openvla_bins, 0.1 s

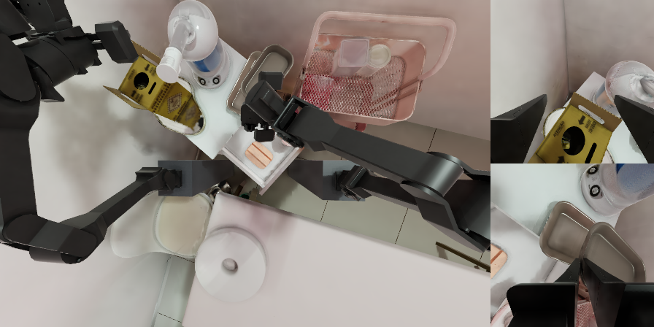R 42 -187 525, -29 -53 80, 5 -84 -54, 4. L -304 -281 371, 9 -76 64, 99 2 -12, 85. Camera 615, -11 3 -99

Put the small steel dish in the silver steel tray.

123 126 138 128 129 125 0 128 128 128 128 128 128 253
